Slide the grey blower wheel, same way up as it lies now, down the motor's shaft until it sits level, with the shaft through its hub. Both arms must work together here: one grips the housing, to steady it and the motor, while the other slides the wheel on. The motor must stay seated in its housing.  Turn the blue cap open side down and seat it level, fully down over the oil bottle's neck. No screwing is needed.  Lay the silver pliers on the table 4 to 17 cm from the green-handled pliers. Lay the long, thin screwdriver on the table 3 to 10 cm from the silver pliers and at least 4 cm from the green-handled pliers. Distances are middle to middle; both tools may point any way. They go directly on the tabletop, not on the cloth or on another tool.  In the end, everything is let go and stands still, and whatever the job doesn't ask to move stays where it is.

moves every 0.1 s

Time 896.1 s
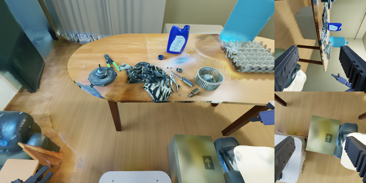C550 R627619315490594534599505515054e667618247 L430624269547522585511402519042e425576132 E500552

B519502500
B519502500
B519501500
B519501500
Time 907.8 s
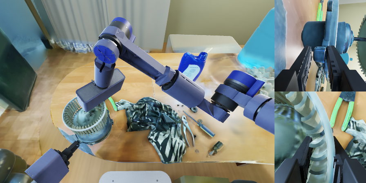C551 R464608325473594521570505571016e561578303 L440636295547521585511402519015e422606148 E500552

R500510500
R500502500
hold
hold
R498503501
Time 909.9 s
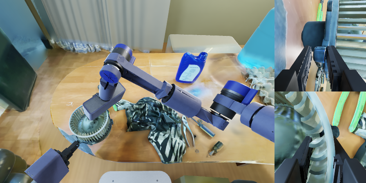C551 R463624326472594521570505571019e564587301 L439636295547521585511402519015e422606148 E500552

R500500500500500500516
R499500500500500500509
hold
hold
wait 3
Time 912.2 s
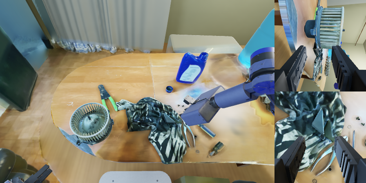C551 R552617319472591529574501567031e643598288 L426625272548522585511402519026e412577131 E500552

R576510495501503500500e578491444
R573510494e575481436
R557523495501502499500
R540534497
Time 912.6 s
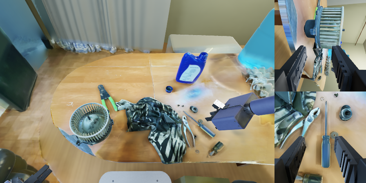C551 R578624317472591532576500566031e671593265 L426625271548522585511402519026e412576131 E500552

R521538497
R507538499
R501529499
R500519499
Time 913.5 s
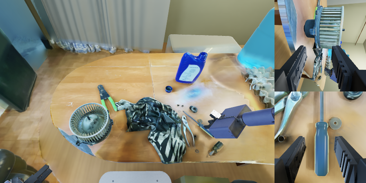C551 R582640317472591532576500565031e676595254 L426625271548522585511402519026e412576131 E500552

R502517499
R502520498
R501519499499501499500
R500516499
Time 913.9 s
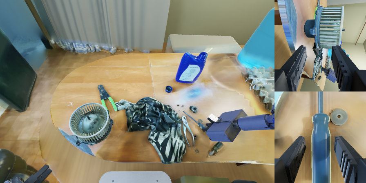C551 R582647317473591533577500564031e676597250 L426625271548522585511402519026e412576131 E500552

R499511500
R500505500500500500490
R500501500500500501490
R500500500501500500482
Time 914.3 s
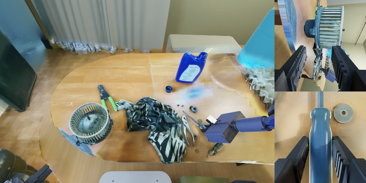C551 R582650316473591533577500564023e676598249 L426625271548522585511402519026e412576131 E500552

R500500500500500500484
R500500500500500500484
R500500500500500500490
R499500500500500500490
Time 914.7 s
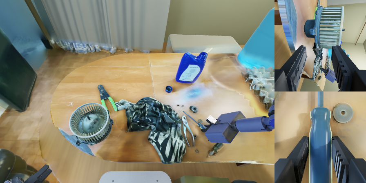C551 R582650316473591533577500564022e676598249 L426625271548522585511402519026e412576131 E500552

R500500500500500500490
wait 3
R500490500
R500480501
R499468502
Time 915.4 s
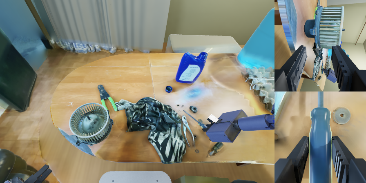C551 R582644316473591532577501564022e675597252 L426625271548522585511402519026e412576131 E500552

R498458502
R483462515
R469470528501501500490
R455483537
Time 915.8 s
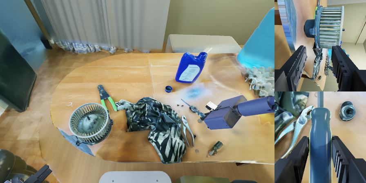C551 R573630324474591533578500563022e664600267 L426625271548522585511402519026e413576131 E500552

R450495541500501501490
R446497543
R448498542501501500490
R448498541
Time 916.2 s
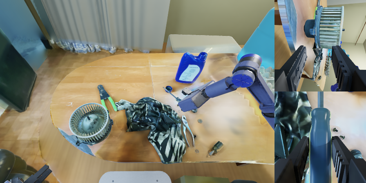C551 R552630343474591533579500561022e639607285 L426625271548522585511402519026e413576131 E500552

R448498541500501500490
R448498541e441499526
R448498542500501501490e441496523
R450499541
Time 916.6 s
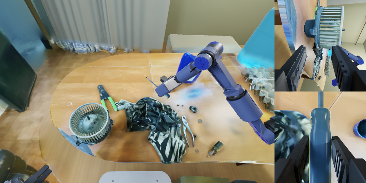C551 R530630361475591534580500560022e614605297 L426625271548522585511402519026e413576131 E500552

R448499541500501500490
R448498541
R450498540500501500490
R461511531
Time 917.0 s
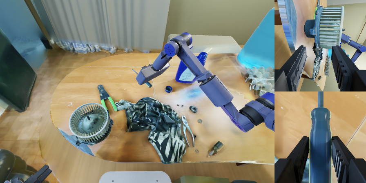C551 R509631378475591534581500558022e592597303 L426625271547522585511402519026e413576131 E500552

R469523522
R485531511
R496535502
R499528499e497515490
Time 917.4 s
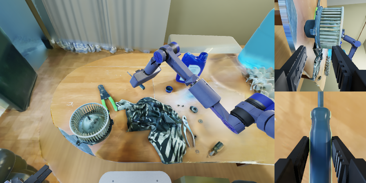C551 R504644383476591534581500558022e585598302 L426625271548522585511402519026e413576131 E500552

R500520499e497512492
R500515499
R500511500
R500505500
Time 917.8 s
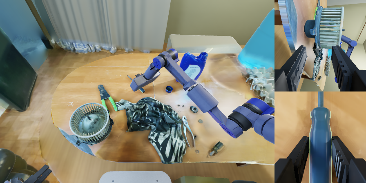C551 R504649383476591534581500558022e585601300 L426625271548522585511402519026e413576131 E500552

hold
hold
hold
R500500500500501500515
R501500500500501500515
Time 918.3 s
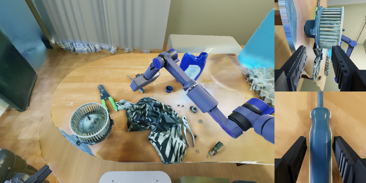C551 R504650383476591534581500558032e584601300 L426625271548522585511402519026e413576131 E500552

R500500500500500500508
R500500500
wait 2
R500490501
R500482500
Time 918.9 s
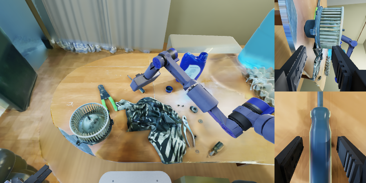C551 R504648382476591534581499558036e585601301 L426625271548522585511402519026e413576131 E500552

R500473500
R500469500
R506462493501501500500
R513457486501503500500
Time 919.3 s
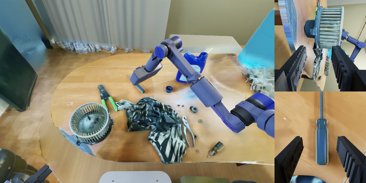C551 R505633380476591535582499557036e587598302 L426625271548522585511402519026e413576131 E500552

R529475468500506500500
R542494452500508500500
R546500446500508500495e540535477
R548502445500509500495e537533475
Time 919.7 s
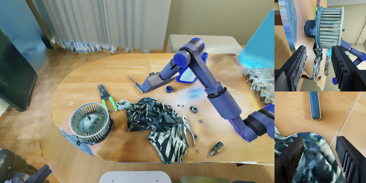C551 R522628360480591537588500547033e601607297 L426625271548522585511402519026e413576131 E500552

R546502445500509500494
R547502446500508499500
R547501446500508499500
R547501446500509500500
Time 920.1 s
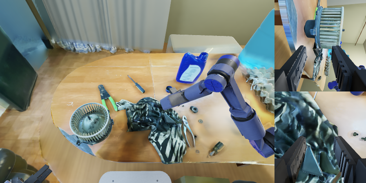C551 R542628336485590540594500534029e617617287 L426625271548522585511402519026e413576131 E500552

R547501446500509500495
R547501446500509499495
R541503452500508500495
R537504457500507500500
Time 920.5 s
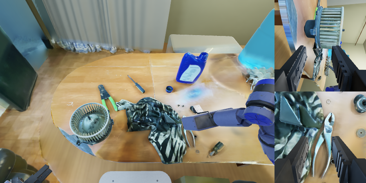C551 R561629314490590542598500522024e631621275 L426625271548522585511402519026e412576131 E500552

R523517474500504499500e537495480
R510529488e536494480
R505525496
R502518498
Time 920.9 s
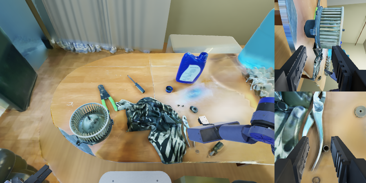C551 R566638309492590542598500519023e642621268 L426625271548522585511402519026e413576131 E500552

R500509499
R500502500e504497500
Re503496502
hold
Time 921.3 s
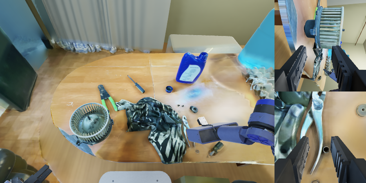C551 R566639310492590542598500519023e643621267 L426625271548522585511402519026e413576131 E500552

hold
hold
R499508505500498500500
R497515511500496500500
R499519507500497500500
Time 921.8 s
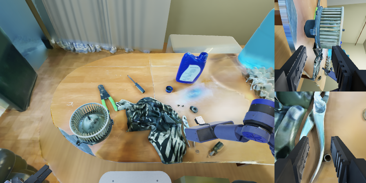C551 R565643312490590542597500523023e645621265 L426625271548522585511402519026e413576131 E500552

R500520503
R500517501
R500512500e507498495
R500506500500499500490e506496499
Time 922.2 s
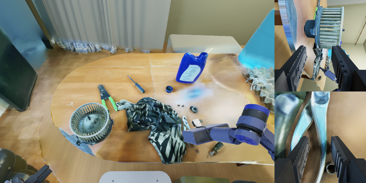C551 R565650313490590541597500523020e647621261 L426625271548522585511402519026e412576131 E500552

R500502500500499500490
R500500500500500500486
R501499500500500500488
R500500500500500500491
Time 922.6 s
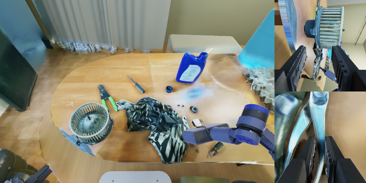C551 R565650313490590542597500524010e648620262 L426625271548522585511402519026e412576131 E500552

R500500500500500500495
R500499500500500500495
R500500500500500500495
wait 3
R500490500
R500481500
R499469501
R498459502
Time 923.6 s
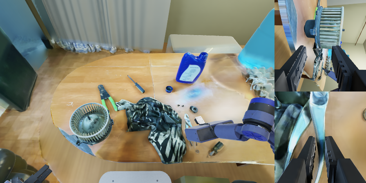C551 R565640312490591541597499524010e645618268 L426625271548522585511402519026e412576131 E500552

R484463514500496500491
R471470526500493500491
R460484536500491501491e468487535
R453495541500489501491e468489529
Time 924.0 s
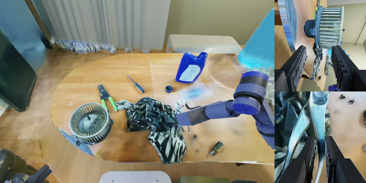C551 R552630325485591539594500535010e632614283 L426625271548522585511402519026e413576131 E500552

R453500542500490500491
R452499542500490500491
R451499542500489500491
R450498543501489501491
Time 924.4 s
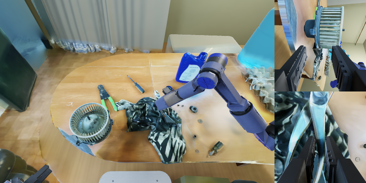C551 R531630343479591536587500550010e616609293 L426625271548522585511402519026e413576131 E500552

R451498542500490501491
R452499541500490500491
R450498542500489500491
R450498542500489501491e452481514
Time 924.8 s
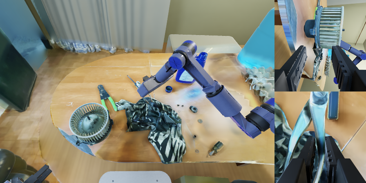C551 R510631361474591532577500564010e598601301 L426625271548522585511402519026e413576131 E500552

R451499540500489501491e451479511
R451499541500490500491
R463512531500493500491
R475526521500495500491
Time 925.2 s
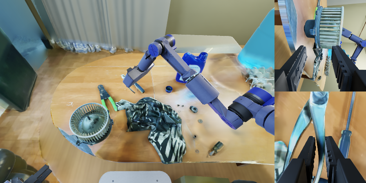C551 R492634377469591529567500574010e581593304 L426625271547522585511402519026e413576131 E500552

R487531509
R497533501
R500526500
R500519500
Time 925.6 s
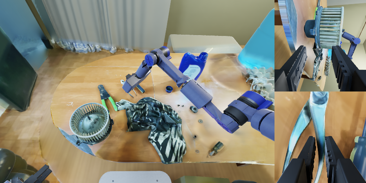C551 R491647378469591528567500575010e579596302 L426624271548522585511402519026e413576131 E500552

R499513500
R500510500
R500505500
hold
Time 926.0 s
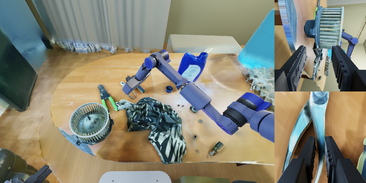C551 R491650378469591528567500575010e578597301 L426624271548522585511402519026e413576131 E500552

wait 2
R500500500500500500514
R500500500500500500511
R500500500500500500505
hold
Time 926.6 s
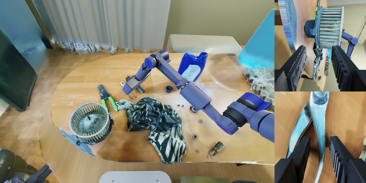C551 R491650378469591528567500575021e578597301 L426624271548522585511402519026e413576131 E500552

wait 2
R500491500
R500483500
R500476500
R500471500
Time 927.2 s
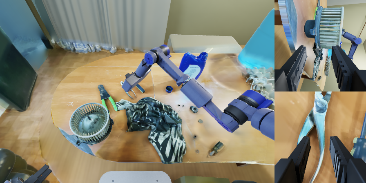C551 R490642378469591528566499575021e580595303 L426624271548522585511402519026e413576131 E500552

R505462500502500502500
R510455500503500503500
R532472497508501509510
R552489495514501515510
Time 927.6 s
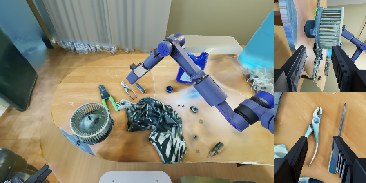C551 R499627377459583537566500575028e593599301 L426624271548522585511402519026e413576131 E500552

R565502492515502516513
R566504493515502516509e579552448
R566505492516502516513e573545438
R566505493515503516510
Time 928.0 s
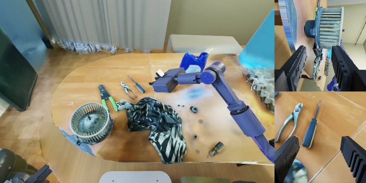C551 R525627374442560555568499573046e626618280 L426625271548522585511402519026e412576131 E500552

R566506491515502516513
R565505491515502517509
R555514492512502514509
R545519494509502511506
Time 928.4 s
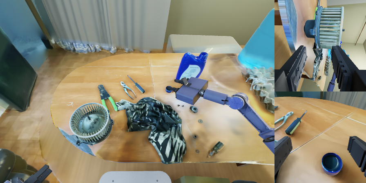C551 R550630371432532566569498572061e650623256 L426625272548522585511402519026e412576131 E500552

R525527496504501507500
R509533498500501503500e494511482
R501524499e489512490
R499517499
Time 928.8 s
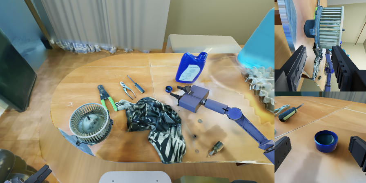C551 R554641370431528567570500571063e651625248 L426625271548522585511402519026e412576131 E500552

R500508500
R500502500
hold
hold
R496503506
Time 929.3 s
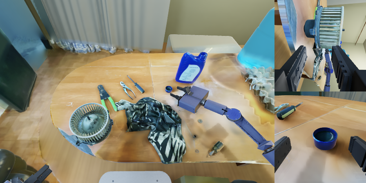C551 R554643371432528567570500571063e650626248 L426625271548522585511402519026e412576131 E500552

R493506511
R492507513
R491508513
R491507511
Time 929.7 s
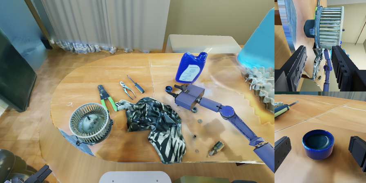C551 R551645377432527568571500571063e644628251 L426624271548522585511402519026e413576131 E500552

R491506509
R493505507
R494505506
R497503503500500500494
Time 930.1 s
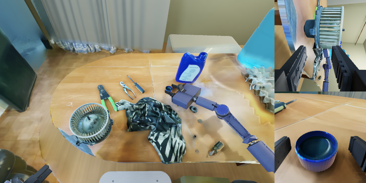C551 R548648380432527568571500571061e640630253 L426624271548522585511402519026e413576131 E500552

R499500501500500500494
R499500500500500500489
R500500500500500500489
R500500500500500500489
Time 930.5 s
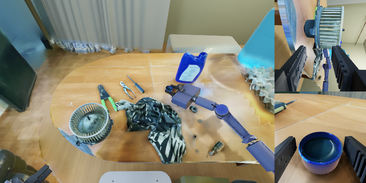C551 R548648380432527568571500571051e640630254 L426624271548522585511402519026e413576131 E500552

R500500500500500500489
R500499500500500500494
R500500500500500500494
R500500500500500500494
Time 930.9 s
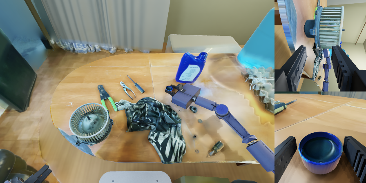C551 R548648380432527568571500571050e640630254 L426624271548522585511402519026e413576131 E500552

R500500500500500500504
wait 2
R500489500
R500479500
R505467499497501504500
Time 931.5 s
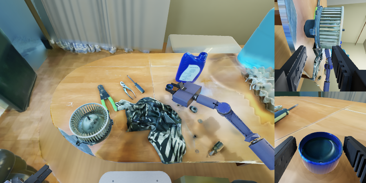C551 R548642379431527567571503571050e643628254 L426624271548522585511402519026e413576131 E500552

R511458497493502509500
R525463493485503520500
R537470491477505531500
R542473488474506535500e515500476
